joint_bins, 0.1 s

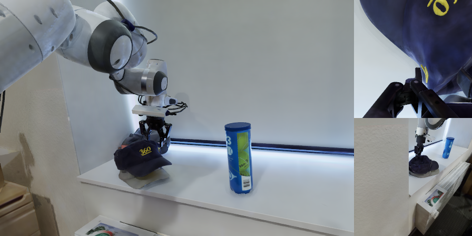R joints 0 57 32 -69 -19 121 4, 704 300 105, -5 17 -98, -38 91 17, 53. Camera 21 -444 390, 74 65 -18, 64 -76 -11

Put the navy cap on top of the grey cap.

128 126 129 128 129 126 128 182
